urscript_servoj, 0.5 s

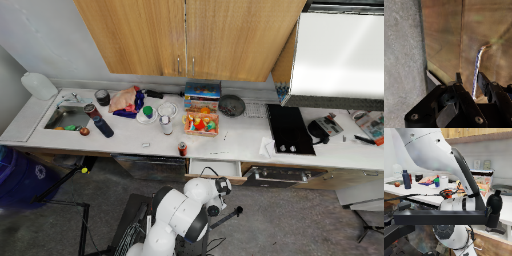R joints -6 29 -11 -132 131 158 -67, 502 -161 84, 57 7 -82, 79 24 56, 33. Camera 188 -96 1340, 49 18 -85, 36 -93 1
servoj([-0.1047, 0.5062, -0.1952, -2.3115, 2.2916, 2.7579, -1.1742])
rq_move(160)

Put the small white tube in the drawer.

servoj([-0.0920, 0.2542, -0.0436, -2.4951, 1.8945, 2.9322, -0.6908])
rq_move(79)
